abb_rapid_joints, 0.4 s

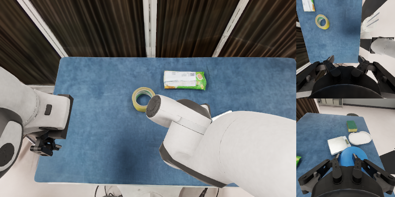R joints 13 13 7 -143 -49 122 103, 392 -234 83, -4 -68 -73, -100 -2 8, 43. L joints -1 -40 0 -153 0 112 44, 331 243 316, 0 0 -100, -100 1 0, 85. Camera 224 -13 849, 36 3 -93, 3 -100 -2
T_ROB_R: MoveAbsJ [13.3,12.7,7.4,-142.7,-49.4,122.2,102.6], vmax, fine, tool0;
T_ROB_R: g_MoveTo 43.4;
T_ROB_L: MoveAbsJ [-0.8,-40.3,-0.3,-153.0,-0.3,112.3,44.5], vmax, fine, tool0;
T_ROB_L: g_MoveTo 84.9;

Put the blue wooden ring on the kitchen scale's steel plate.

T_ROB_R: MoveAbsJ [9.4,15.9,3.0,-139.0,-56.0,126.6,99.1], vmax, fine, tool0;
T_ROB_R: g_MoveTo 3.8;
